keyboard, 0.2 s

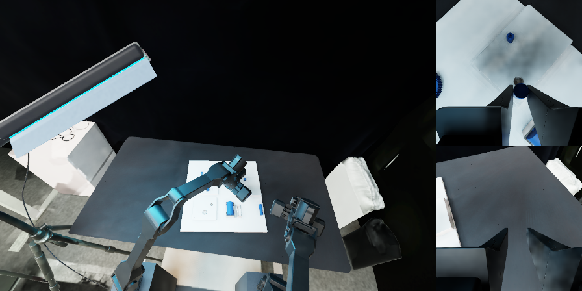R 326 741 300, 35 67 66, 88 0 -47, 22. L 92 787 433, 33 90 28, 67 -1 -74, 13. Camera 861, 1 75 66, 100 -1 0

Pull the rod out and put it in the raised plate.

R> a1 L> d2 f2 w3 x13
